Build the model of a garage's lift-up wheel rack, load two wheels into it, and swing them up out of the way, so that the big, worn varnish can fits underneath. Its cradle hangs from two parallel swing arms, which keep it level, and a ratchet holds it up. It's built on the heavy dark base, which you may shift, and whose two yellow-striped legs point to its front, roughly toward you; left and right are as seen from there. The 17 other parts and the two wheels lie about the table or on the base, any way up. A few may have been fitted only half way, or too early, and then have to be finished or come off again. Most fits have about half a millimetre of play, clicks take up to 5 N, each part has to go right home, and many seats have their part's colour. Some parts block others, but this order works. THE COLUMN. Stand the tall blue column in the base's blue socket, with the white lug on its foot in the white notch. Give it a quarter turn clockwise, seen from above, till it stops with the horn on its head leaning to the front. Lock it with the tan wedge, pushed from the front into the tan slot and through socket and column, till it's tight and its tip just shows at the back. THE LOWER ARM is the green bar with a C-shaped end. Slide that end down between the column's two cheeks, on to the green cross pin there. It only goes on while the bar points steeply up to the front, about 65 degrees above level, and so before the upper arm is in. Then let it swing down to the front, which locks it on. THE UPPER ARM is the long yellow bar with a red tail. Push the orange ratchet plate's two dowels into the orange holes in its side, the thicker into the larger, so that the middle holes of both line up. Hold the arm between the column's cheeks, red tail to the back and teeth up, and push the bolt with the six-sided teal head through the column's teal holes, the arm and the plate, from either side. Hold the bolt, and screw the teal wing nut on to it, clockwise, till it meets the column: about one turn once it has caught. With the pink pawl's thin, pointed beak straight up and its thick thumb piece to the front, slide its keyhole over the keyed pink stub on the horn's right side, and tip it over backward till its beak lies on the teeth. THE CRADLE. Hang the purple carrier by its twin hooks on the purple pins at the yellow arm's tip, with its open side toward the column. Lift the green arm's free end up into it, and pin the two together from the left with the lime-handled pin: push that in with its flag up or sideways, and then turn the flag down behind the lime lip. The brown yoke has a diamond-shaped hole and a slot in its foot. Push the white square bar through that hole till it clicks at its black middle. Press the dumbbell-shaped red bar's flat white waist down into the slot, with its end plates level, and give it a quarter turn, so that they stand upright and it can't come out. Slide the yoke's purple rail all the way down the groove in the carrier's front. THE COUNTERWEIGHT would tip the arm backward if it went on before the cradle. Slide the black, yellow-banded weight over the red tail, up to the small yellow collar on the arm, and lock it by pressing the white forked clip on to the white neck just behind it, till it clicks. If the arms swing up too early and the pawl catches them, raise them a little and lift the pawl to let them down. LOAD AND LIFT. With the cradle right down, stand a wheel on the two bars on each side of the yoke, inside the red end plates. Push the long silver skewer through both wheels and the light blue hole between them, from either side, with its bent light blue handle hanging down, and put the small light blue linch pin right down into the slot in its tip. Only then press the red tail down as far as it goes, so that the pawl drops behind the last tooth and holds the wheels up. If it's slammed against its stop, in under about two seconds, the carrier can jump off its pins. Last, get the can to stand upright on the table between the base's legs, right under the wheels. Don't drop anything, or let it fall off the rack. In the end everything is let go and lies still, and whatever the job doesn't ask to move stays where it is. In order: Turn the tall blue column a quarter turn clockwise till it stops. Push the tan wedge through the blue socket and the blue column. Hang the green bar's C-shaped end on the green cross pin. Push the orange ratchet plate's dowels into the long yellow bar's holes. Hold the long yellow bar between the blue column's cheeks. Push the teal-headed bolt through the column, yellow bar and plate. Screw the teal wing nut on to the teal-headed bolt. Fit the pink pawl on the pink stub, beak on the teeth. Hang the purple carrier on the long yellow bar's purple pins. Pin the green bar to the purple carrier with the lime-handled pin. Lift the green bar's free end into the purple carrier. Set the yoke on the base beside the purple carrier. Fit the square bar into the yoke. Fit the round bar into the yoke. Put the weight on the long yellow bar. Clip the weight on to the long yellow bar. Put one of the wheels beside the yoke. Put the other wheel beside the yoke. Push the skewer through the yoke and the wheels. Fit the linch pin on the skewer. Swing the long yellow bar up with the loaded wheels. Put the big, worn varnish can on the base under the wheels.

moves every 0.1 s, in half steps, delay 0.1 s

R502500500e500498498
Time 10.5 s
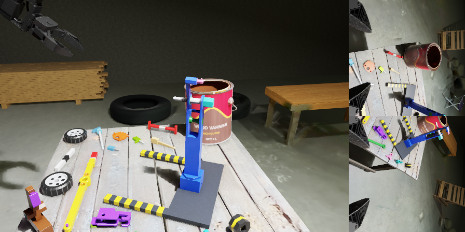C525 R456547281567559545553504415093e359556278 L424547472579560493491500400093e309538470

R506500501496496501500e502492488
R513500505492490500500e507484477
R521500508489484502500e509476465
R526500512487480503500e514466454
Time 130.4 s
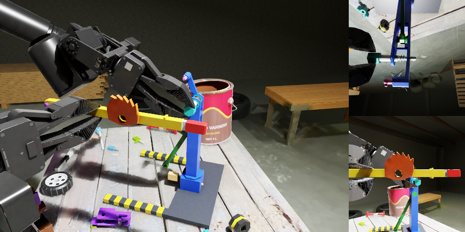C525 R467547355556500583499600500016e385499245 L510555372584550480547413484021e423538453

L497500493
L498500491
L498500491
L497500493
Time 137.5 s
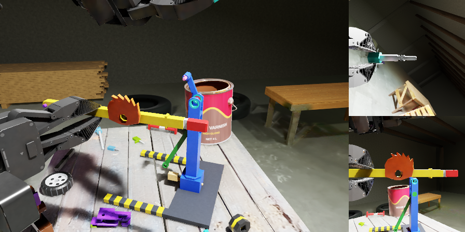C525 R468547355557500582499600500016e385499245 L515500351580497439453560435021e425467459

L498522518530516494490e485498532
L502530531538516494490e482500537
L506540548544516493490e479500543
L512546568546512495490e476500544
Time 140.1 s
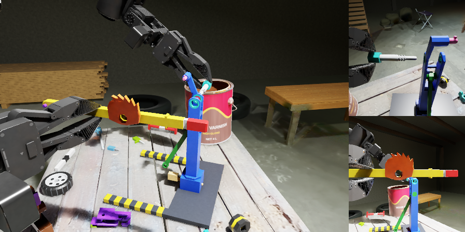C525 R468547355557500583499600500016e385499245 L525555415571563467441578521021e416472479

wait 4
R506502509e512504501
R518506530496500497490e540514504
R530510560495498497490e573526511
R535508587e600540521
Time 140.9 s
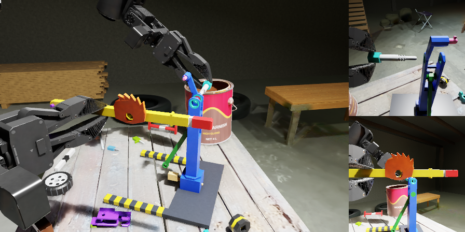C525 R471548359557501582501600498016e391501247 L525554415571562467441578521021e416472479

R535504604500500498490e609554535
R532498609502502500490e605562545
R521494605505502503490e592562550
R513488583507504504490e568554547
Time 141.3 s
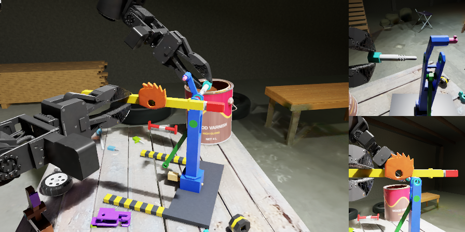C525 R479548378558501581502600498016e410511253 L525555415571562467441578521021e416472479

R503496552505502505490e539536531
R499498522e514514513
hold
R502504498
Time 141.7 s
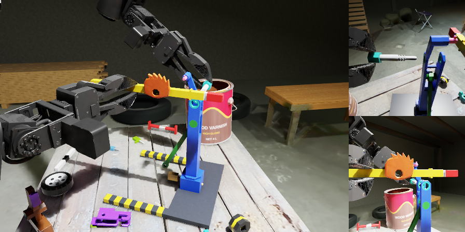C525 R480547388559499581500600501016e418517259 L525555415571562467441578521021e416472479

R502504498
R503502496
R500502498
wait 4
R506500518e514508511
R520500551500496500490e542522535
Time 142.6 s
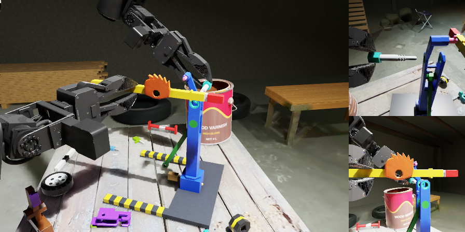C525 R480547388559500580499600501016e419518259 L525555415571562467441578521021e416472479

R521496564e548524543
R515492536e527512526
R506496509
R504498499
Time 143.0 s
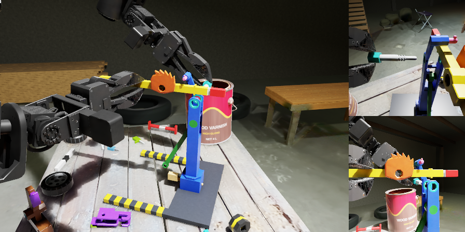C525 R482547396557500582499600501016e425521265 L525555415571562467441578521021e416472479

hold
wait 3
R505506507
R508512512
R507514514
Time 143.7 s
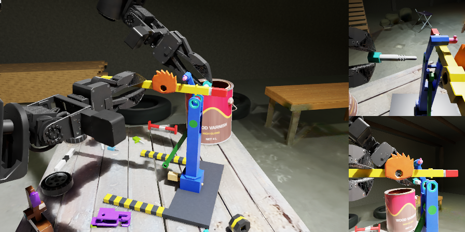C525 R483547397558500582499600501016e425521265 L525555415571562467441578521021e416472479

R507516506
R506518499
R505520497
R504518499
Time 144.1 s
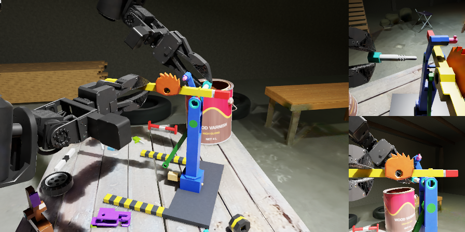C525 R485549398558499581500600501016e427523267 L525555415571562467441578521021e416472479

R502516500
R502514498
R502514498
R502514498
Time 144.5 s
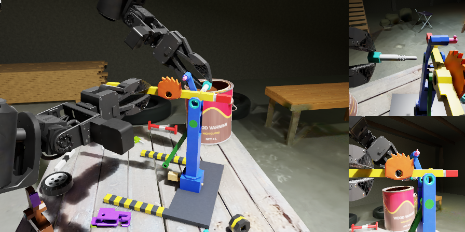C525 R486552397558499582500600501016e427523267 L525555415571562467441578521021e416472479

R502514500
R500510500
R500508500
R502506500
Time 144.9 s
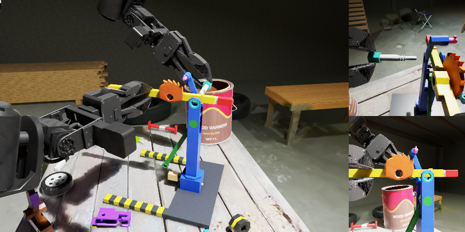C525 R487553397558499582500600501016e427523268 L525555415571562467441578521021e416472479

R504506499
R504504501
R504504501
R504502501
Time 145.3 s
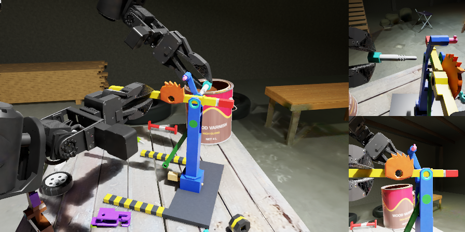C525 R488554397558500582499600501016e427523268 L525555415571562467441578521021e416472479

R504502501
R504502499
R506500501
R506500499
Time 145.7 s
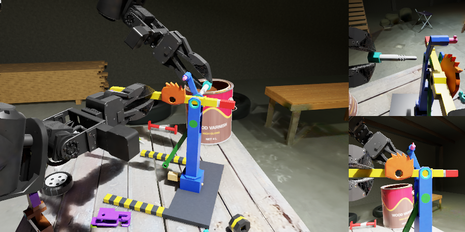C525 R488554397558500582499600501016e427524268 L525555415571562467441578521021e416472479

R506500501
R504502501
R504500501
hold
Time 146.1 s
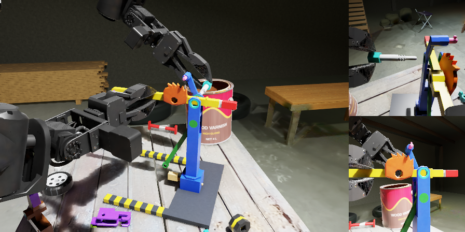C525 R489555397558500581499600501016e427524268 L525555415571562467441578521021e416472479

hold
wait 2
R502500500
R504500499
R505500497
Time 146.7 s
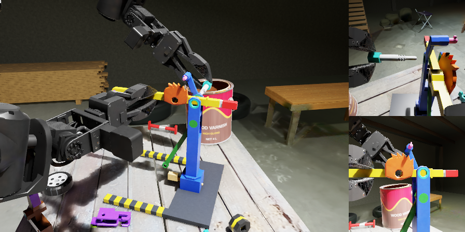C525 R490555397558500582499600501016e428524268 L525555415571562467441578521021e416472479

R505500497
R504500499
R507500497
R505500497
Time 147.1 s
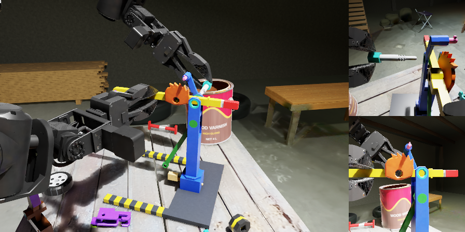C525 R490554397558500582499600501016e428523268 L525555415571562467441578521021e416472479

R505500497
R507500497
R507500497
R505500497
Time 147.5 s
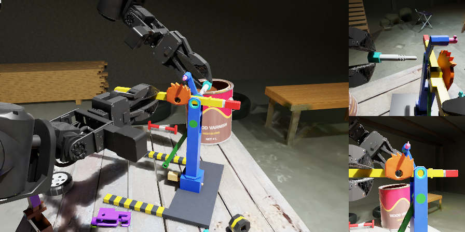C525 R491554397558500582499600501016e428523268 L525555415571562467441578521021e416472479

R505500497
R507500497
R507500495
R505500497
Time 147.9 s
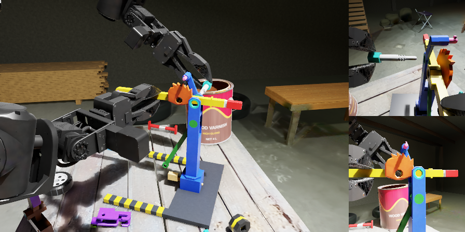C525 R492554397558500582499600501016e428523268 L525555415571562467441578521021e416472479

R505502497
R505502497
R505500497
R507500497500498500490
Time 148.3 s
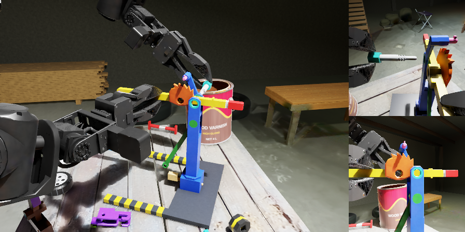C525 R493555396558500582499600501016e428523268 L525555415571562467441578521021e416472479

R505500497
R506500491
R504500493
R504500493
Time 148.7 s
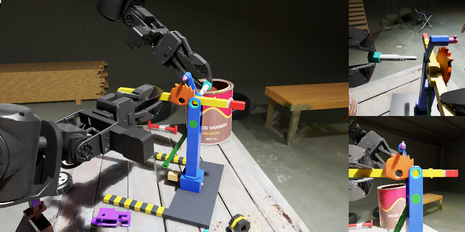C525 R493555396557500582499600501016e428522268 L525555415571562467441578521021e416472479

R503500495
R502500492
R501500494
R503500496
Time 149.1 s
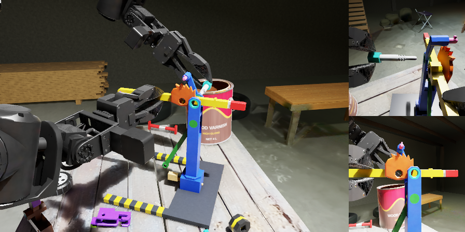C525 R494554395557500582499600501016e428522267 L525555415571562467441578521021e416472479

R504500499
R507500497
R507500497
R505500497
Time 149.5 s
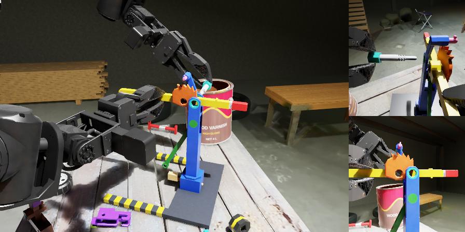C525 R494555395557500582499600501016e427522267 L525555415571562467441578521021e416472479

R505500497
R505500497
R507500497
R507500497
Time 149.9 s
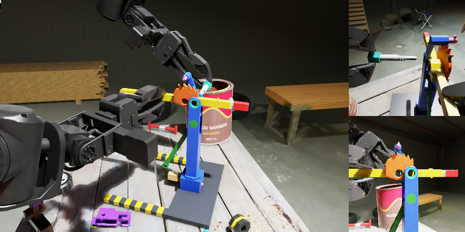C525 R495554394557500582499600501016e428522267 L525555415571562467441578521021e416472479

R507500495
R505500497
R505500497
R507500497
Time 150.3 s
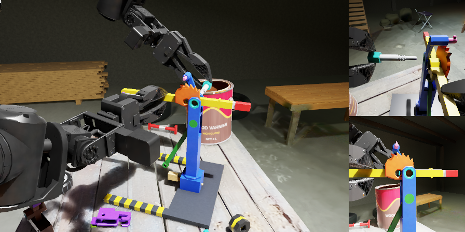C525 R496555394557500582499600501016e428521267 L525555415571562467441578521021e416472479

R507500497
R507500497
R505500497
R505500497
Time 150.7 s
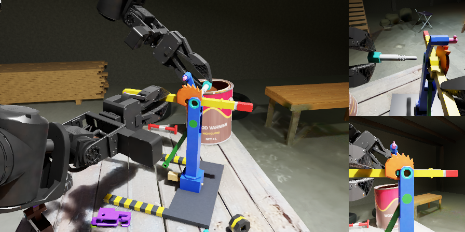C525 R497555394557500582499600501016e428521267 L525555415571562467441578521021e416472479

R507500497
R507500497
R507500497
R504500499
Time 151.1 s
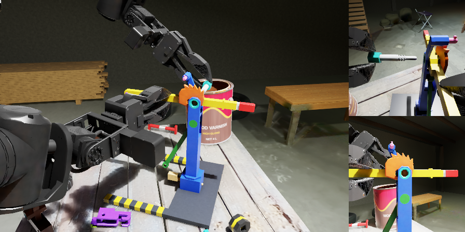C525 R498555393557500582499600501016e428521267 L525555415571562467441578521021e416472479

R505500497
R505500497
R507500497
R507500497
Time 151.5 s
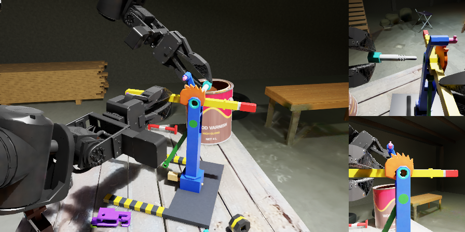C525 R499555393557500582499600501016e428521267 L525555415571562467441578521021e416472479

R505500497
R504500499
R507500497
R507500497
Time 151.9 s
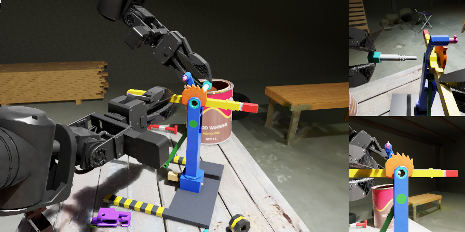C525 R500555393557500582499600501016e428521267 L525555415571562467441578521021e416472479

R505500497
hold
hold
hold
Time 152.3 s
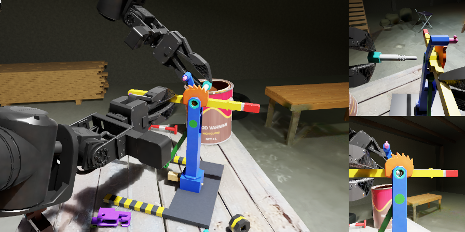C525 R501555392557500582499600501016e428521267 L525555415571562467441578521021e416472479

hold
R502500500
R502500500500502498490
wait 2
R498502502
hold
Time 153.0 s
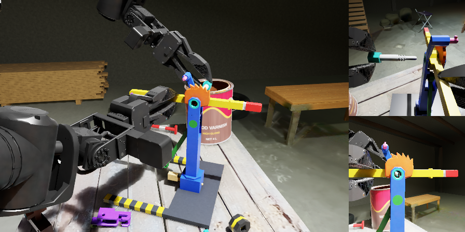C525 R501554392558499582500600501016e428521268 L525555415571562467441578521021e416472479

R498502502
R498504502
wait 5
R502498500
hold
hold
hold
hold
L497500493e500500498
L490500481500498502490e504496493
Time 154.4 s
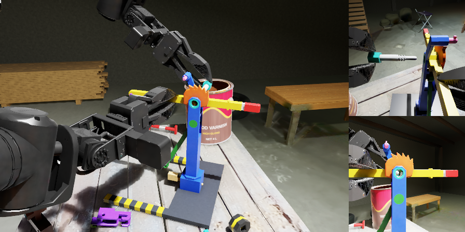C525 R501555393558499582500600501016e428521268 L525555415571562467441578521021e416472479

L487500477e504494491
L492498482e503496495
L499494496
L502494498
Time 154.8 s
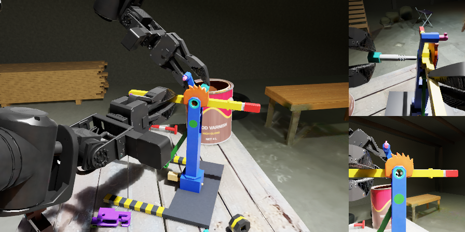C525 R501555393558499582500600501016e428521268 L523556412570563467440577520021e417472478

L502494498
L502494498
L502494500
L502496500
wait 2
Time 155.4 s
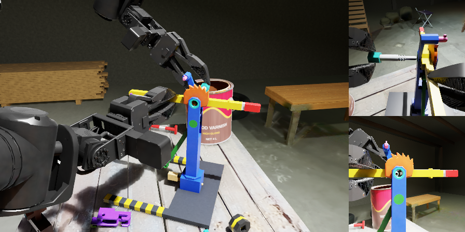C525 R501555393558499582500600501016e428521268 L523555412570563467440577520021e417471478

hold
L500498500
L498498498
L499498496
L497500493
L497502493
L496502491
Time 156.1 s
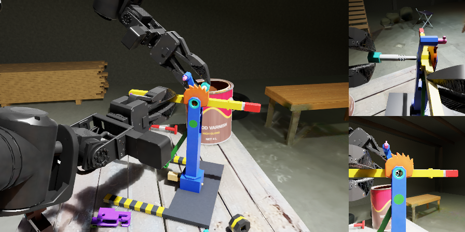C525 R501555393558499582500600501016e428521268 L523555412571563468440578520021e417471478

L496502491
L494502489
L496502489
L496502491
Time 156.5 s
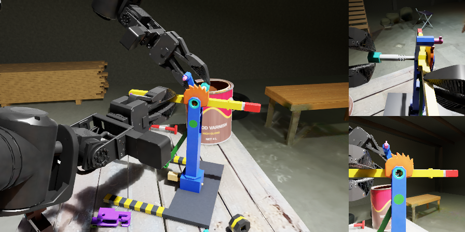C525 R501555393558499582500600501016e428521268 L523554410571563468440578520021e417471477

L496502491
L494504491
L494502489
L496504491
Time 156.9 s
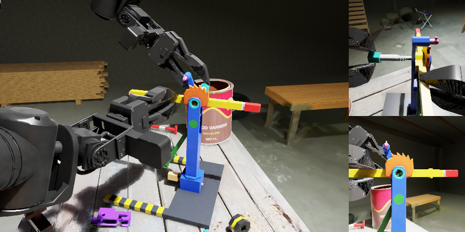C525 R501555393558499582500600501016e428521268 L522554409571563468440578520021e418471476

L496502491
L496502489
L495504487
L496504489
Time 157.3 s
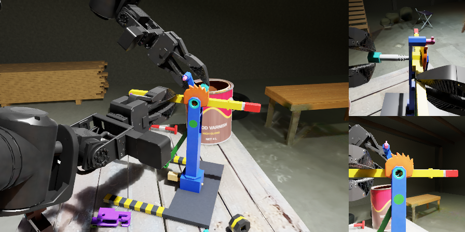C525 R501555393558499582500600501016e428521268 L522554408571563468440578520021e418471476

L494504489
L494502491
L494502489
L496504491
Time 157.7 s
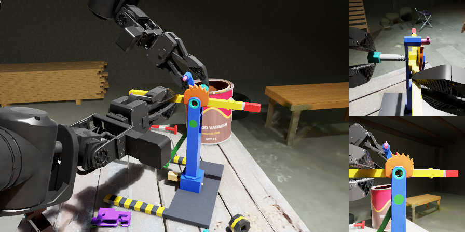C525 R501555393558499582500600501016e428521268 L521554406571563468440578520021e419471475

L496504489
L495504487
L493502484
L493502484
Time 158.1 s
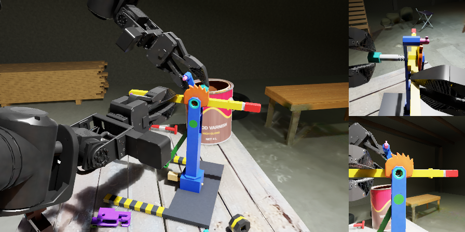C525 R501555392558499582500600501016e428521268 L521554406571563469440578520021e419470475

L492502482
L490502478
L500500500500500500490
hold
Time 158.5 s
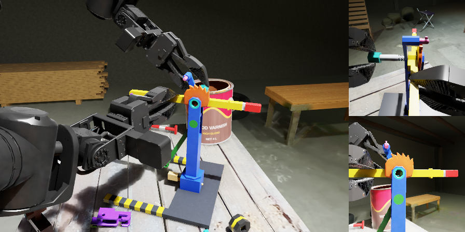C525 R501555392558499582500600501016e428521268 L521554406571563469440578520021e419470474

hold
L498502498
L497504495
L493506494498504502490
L495504495
L495504495
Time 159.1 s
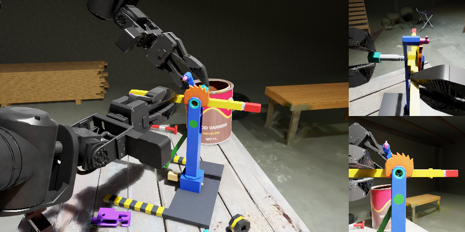C525 R501555392558499582500600501016e428521268 L521555406571563468440578520021e419470475

L497504495
L497504495
L497504495
L495504495
L497504495
L497502495
L497502495
R498500498 L497502495
L497502495
hold
L503498505
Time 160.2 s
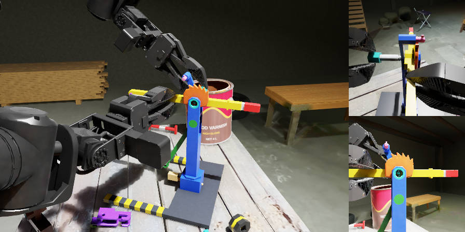C525 R501555393558499582500600501016e428521268 L520555405570563467440577520021e419471475

L503498507
L503498507
L503498505
L503500505
L501500504
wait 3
L504498503
L505496505502500500490
L503498505
hold
